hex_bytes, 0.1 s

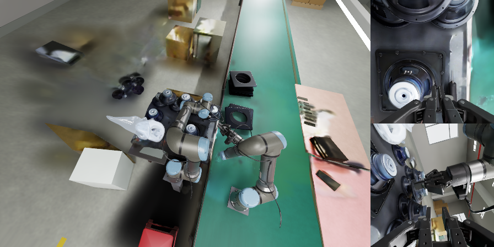R 306 1055 673, -68 0 74, 18 -97 16, 23. L 174 1105 758, 1 100 1, 94 -1 -33, 8. Camera 1304, 1 84 55, 100 -1 0

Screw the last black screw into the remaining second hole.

800800800800800800B9F7C292D7797FE80199CFFF
